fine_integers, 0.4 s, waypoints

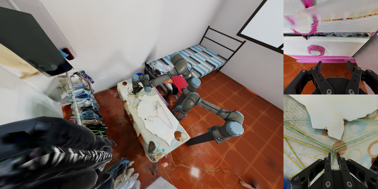R 722 -469 681, 0 0 -100, 84 54 -1, 24. L 308 -148 200, 69 13 -71, 18 -98 0, 88. Camera 878 236 1715, -18 -53 -83, -95 30 1
72196,-46889,68073,-15111,-27515,73,2419,30810,-14845,20015,-28270,-2590,-11648,8760

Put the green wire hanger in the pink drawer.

72174,-46888,67744,-15144,-27498,73,31,30800,-14822,20008,-28260,-2584,-11634,8760
